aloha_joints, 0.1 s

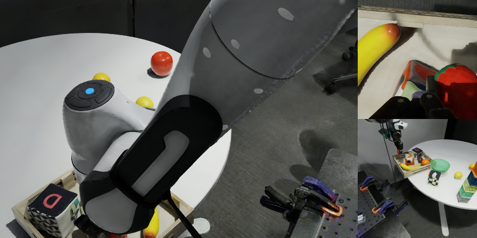R joints 60 25 -34 -130 23 151 18, 498 205 132, 4 -4 -100, 16 99 -3, 38. Camera 149 545 830, 38 -64 -66, -86 -51 0
[1.043, 0.440, -0.599, -2.275, 0.400, 2.636, 0.312, 0.43]

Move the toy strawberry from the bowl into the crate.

[0.953, 0.550, -0.483, -2.205, 0.529, 2.658, 0.292, 0.00]
